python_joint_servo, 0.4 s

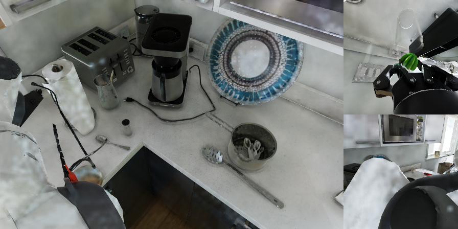R joints 33 15 19 -98 35 143 -62, 446 622 252, 3 68 -73, -100 4 0, 56. Camera 119 -63 823, 62 12 -78, 18 -98 0
arm.servo_j([0.572, 0.259, 0.324, -1.706, 0.602, 2.494, -1.078])
arm.gripper.move(0.056)

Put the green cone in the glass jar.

arm.servo_j([0.583, 0.275, 0.324, -1.687, 0.578, 2.474, -1.069])
arm.gripper.move(0.015)
